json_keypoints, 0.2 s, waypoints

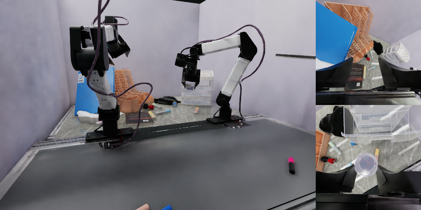R 226 -209 179, 68 -39 -63, -53 -85 -4, 58. L 282 226 346, 94 -17 -28, 0 -86 52, 87. Camera -677 316 307, 92 -31 -24, -32 -95 0
{"right": {"points": [145.0, -162.7, 254.3, 246.5, -176.0, 180.7, 205.8, -241.9, 177.3]}, "left": {"points": [168.3, 246.4, 380.3, 281.7, 180.5, 373.7, 281.4, 272.0, 318.6]}}

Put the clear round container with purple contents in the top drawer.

{"right": {"points": [138.9, -198.4, 325.9, 236.7, -207.4, 250.0, 210.1, -265.2, 249.3]}, "left": {"points": [168.3, 246.4, 380.2, 281.7, 180.5, 373.7, 281.4, 272.0, 318.6]}}
